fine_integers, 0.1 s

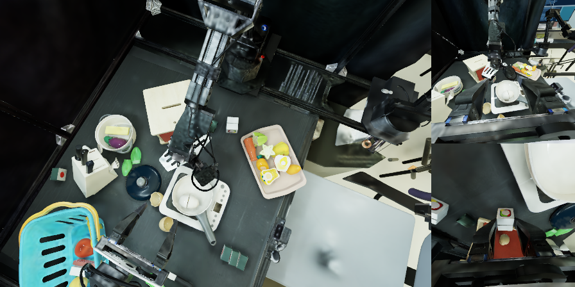R 45 -119 30, 14 -16 -98, 49 87 -7, 37. L -6 75 207, -6 -98 -17, -100 5 4, 69. Camera -108 -1 700, 11 -24 -96, -91 -41 0
4547,-11900,2981,7412,28612,-1795,3700,-608,7453,20716,13123,-13358,10551,6855

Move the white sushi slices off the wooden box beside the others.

4383,-11768,3253,7402,28621,-1768,2012,-608,7448,20726,13120,-13356,10553,6855
